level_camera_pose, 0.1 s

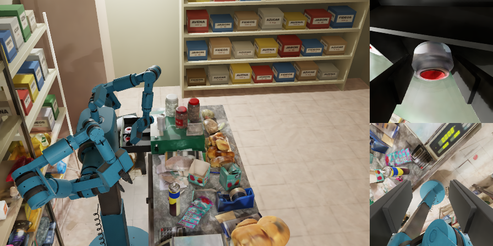R -255 1071 1039, 28 96 3, -60 20 -78, 42. L -388 1472 1868, -57 77 30, -2 35 -94, 45. Camera 1530, 0 58 81, 100 0 0
R436768510528596503440520422042 L403868717443577530498535406045

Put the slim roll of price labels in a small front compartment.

R436768510527596503440520422042 L403868717443577530498535406038
